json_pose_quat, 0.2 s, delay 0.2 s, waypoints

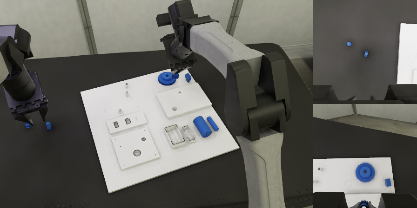R 530 -167 109, 60 10 -79, 15 -99 0, 12. L 376 220 142, 34 9 -94, 26 -96 0, 26. Camera -121 -5 711, 66 -10 -75, -16 -99 -1
{"right": {"position": [0.530, -0.167, 0.109], "rotation": [0.027, -0.944, -0.073, -0.321], "gripper": 0.012}, "left": {"position": [0.376, 0.220, 0.142], "rotation": [0.023, -0.975, -0.131, -0.177], "gripper": 0.026}}

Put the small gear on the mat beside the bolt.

{"right": {"position": [0.469, -0.287, 0.066], "rotation": [-0.002, -0.951, 0.005, -0.308], "gripper": 0.000}, "left": {"rotation": [0.022, -0.976, -0.125, -0.178]}}
